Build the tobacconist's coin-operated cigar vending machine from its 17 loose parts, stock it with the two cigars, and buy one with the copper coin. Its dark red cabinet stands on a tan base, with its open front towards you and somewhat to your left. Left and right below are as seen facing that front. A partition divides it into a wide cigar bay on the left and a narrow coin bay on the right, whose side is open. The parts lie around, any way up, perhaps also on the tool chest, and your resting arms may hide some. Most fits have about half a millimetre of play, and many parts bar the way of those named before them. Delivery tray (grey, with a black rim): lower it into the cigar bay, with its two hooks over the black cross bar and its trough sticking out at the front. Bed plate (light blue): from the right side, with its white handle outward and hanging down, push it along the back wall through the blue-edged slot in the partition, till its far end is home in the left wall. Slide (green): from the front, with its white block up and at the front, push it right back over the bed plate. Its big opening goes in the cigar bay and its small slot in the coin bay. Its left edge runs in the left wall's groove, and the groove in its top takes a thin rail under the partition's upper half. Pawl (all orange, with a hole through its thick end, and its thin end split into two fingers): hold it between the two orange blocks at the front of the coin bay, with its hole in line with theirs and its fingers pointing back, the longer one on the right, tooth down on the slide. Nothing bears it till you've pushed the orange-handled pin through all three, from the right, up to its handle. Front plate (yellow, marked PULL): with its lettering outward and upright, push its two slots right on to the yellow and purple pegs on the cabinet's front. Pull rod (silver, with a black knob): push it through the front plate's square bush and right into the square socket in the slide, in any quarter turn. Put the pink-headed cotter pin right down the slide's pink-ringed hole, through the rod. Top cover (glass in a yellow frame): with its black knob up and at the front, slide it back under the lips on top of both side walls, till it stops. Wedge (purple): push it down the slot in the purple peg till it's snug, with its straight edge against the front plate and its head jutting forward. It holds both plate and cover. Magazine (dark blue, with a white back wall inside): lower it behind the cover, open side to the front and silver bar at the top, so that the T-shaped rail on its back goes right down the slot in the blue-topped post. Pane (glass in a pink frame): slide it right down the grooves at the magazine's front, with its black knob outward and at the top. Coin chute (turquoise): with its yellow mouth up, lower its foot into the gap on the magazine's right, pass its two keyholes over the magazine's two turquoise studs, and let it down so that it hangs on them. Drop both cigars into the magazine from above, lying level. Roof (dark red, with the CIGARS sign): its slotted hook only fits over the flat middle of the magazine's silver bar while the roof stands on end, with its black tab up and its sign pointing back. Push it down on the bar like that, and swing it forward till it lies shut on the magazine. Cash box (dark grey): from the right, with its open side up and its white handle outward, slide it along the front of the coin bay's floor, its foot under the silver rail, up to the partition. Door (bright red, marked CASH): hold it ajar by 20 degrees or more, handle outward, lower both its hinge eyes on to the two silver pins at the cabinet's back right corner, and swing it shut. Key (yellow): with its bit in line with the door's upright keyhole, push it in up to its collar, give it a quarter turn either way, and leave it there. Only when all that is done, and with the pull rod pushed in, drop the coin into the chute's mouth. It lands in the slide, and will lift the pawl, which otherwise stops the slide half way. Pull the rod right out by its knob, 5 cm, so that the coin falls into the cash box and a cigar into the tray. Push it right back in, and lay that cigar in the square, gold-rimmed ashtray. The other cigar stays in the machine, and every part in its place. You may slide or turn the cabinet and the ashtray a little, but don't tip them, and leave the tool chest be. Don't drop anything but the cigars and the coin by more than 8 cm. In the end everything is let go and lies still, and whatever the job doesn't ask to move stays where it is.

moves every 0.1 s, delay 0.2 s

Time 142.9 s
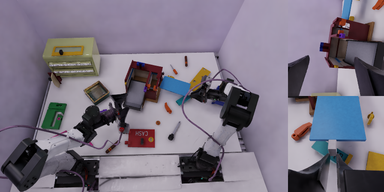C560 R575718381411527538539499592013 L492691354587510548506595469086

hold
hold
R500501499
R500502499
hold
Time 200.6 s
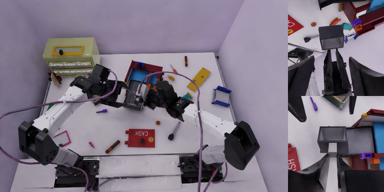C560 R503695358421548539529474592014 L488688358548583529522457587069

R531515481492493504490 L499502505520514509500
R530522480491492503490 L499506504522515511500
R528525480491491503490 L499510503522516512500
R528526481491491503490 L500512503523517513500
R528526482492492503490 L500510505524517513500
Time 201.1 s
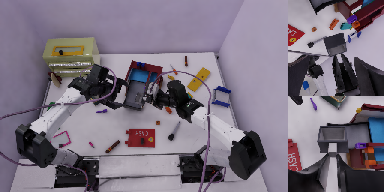C560 R514693357417542537530477593014 L487687359547580538537444574086

R528525484492492504490 L500509506525517514500
R529524485493493505490 L500508507525517514500
R531525489493494506490 L501506507525517514500
R532526490493494506490 L501506507525517514500
R529525493494494506490 L501506507526517514500
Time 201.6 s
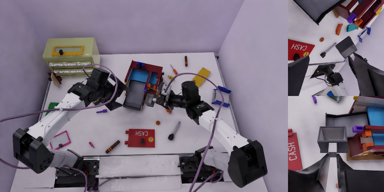C560 R527696358415539536531481593014 L486688359545575548557434549086

R526524494494494507490 L502506507526517514500
R523527495493494507490 L502505508526516514500
R522529497493494508490 L502503509526516513500
R521528502494494508490 L503503509526516513500
R520527505496494509490 L503503508526516513500
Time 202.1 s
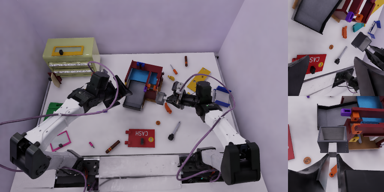C560 R539699362414534538534483592014 L485689360546569556572434521086

R518527511497494510490 L504502508526516514500
R516525518498494510490 L504501507526515513500
R509517514499493509490 L504500507521511510500
R505515518500493509490 L503500507520510510500
R503516520500492509490 L504500507520510509500
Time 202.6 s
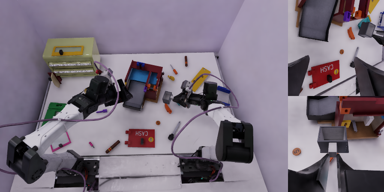C560 R549710370412530537536491593014 L485690361549559564582445488086

R502519519498493509490 L504501506518509509500
R500526519496493509490 L504502505520511510500
R496527517495492509490 L505500506522512511500
R492526515496491509490 L505500505525513512500
R491525512496492508490 L506499504526514512500
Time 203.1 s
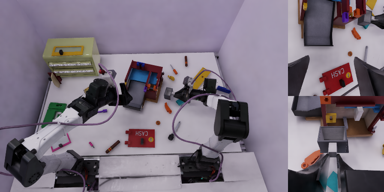C560 R551716380410526534534493594014 L485690361551553567585456471086

R489520506497492507490 L506498505527514513500
R490515505498493507490 L506496505527514513500
R486511502498494507490 L506496505527514513500
R483509497498494506490 L507496504527515512500
R480510489495494506490 L507497502527515512500
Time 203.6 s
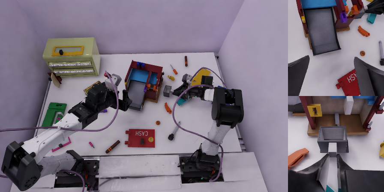C560 R552724390408524532531493595014 L485690362557543570582481446086

R479512483492494506490 L508496501527515512500
R484514482491495506490 L510496500527516512500
R488515481490495506490 L511494499528516512500
R492516480490496505490 L511495498528516512500
R492516480490496505490 L511495497528516512500
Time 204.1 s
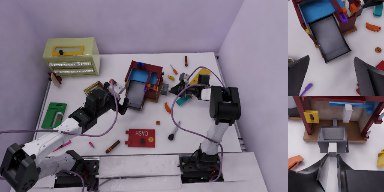C560 R548724391407522530529490595014 L485691362561535571574508433086

R492515480490496505490 L511495496527516512500
R492515480490496505490 L511494496527515512500
R493514480491496504490 L511495495527515511500
R494508485493497503490 L511495494528515511500
R497502492496498502490 L510496494528515511500
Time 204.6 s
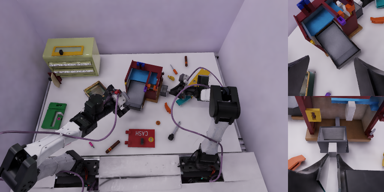C560 R546727388406521527527496596014 L486691361569526568556541428086

R499499496 L510495494528515511500
L510494493528515511500
L510495493528515512500
L510498492527514512500
L509500491526513512500
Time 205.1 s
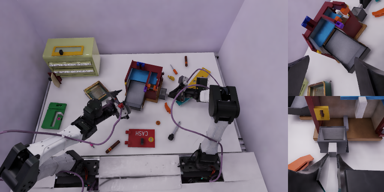C560 R545728386405520525525501597014 L488691360576519563538565434086

R501499502 L508503491526513512500
R501499502 L508504491526513512500
R501499502 L508505491526513512500
R501499502 L507505492526513512500
R501499502 L505503494519509508500
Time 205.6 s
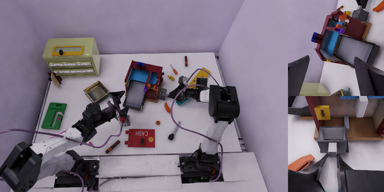C560 R545728386405520524525502597014 L490690356583513554516587454086

R501499502 L503502496513506505500
R501499502 L503502497507504502500
R501499502 L502505497503502501500
R501499502 L501507498
R501499502 L500507498
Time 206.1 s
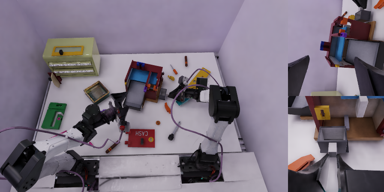C560 R545728386405520524525502597014 L492689355586511549506594468086

R500499502 L500507499
L500505499
L501502500
R501499502
R501499502
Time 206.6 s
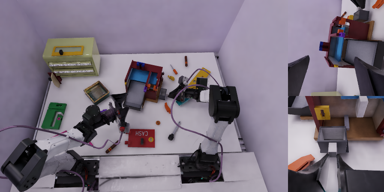C560 R545728386405520524525502597014 L492691355586511549506595468086

hold
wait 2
R498501503
R496502504502501500490
R496502505
R494504503
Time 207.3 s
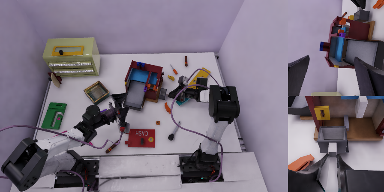C560 R545727386405520525525500597014 L492691355587511549506595469086

R494507499
R493509496496500500490
R495510495495500500490
R496511494495500500490
R497512494495501499490
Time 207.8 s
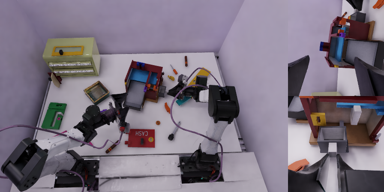C560 R544725389405518526525495597014 L492691355587511549506595469086

R498511495495501499490
R498512494495501499490
R498511494495500500490
R498511494495500500490
R498509496496500500490
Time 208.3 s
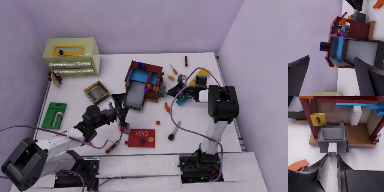C560 R544726388405519526526496597014 L492691355587511549506595469086

R499505497
R500502498
hold
hold
hold
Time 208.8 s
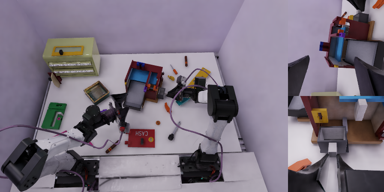C560 R543728387405520525526499597014 L492691355586511549506595468086

R499500499
R498501499
R497501499
R497501500
R496501501500499500490
R497501501
R497500502501499500490
R497500503
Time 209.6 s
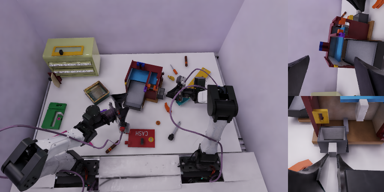C560 R543728387405520525525500597014 L492691355586511549506595468086

R496500503
R495501504
R494501504
R495501504
R495500505501501499490
R496501505
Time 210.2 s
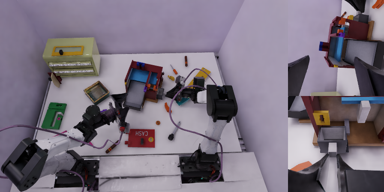C560 R541728387405519524524501597014 L492691355586511549506595468086

R497501505
R498501504
R500501504
R500501503
R500501503
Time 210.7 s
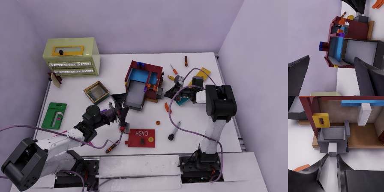C560 R540728387405520524525501597014 L492691355586511549506595468086

R500501503
R500501503
R500501502
R500501502
hold
hold
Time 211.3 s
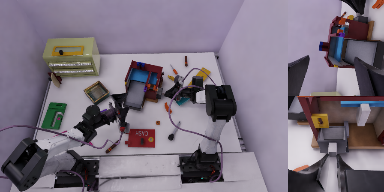C560 R540728388405520524525500597014 L492691355586511549506595468086

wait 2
R502501500499501501490
R503502499
R503502497500501502490
R503502496
R503503495500501503490
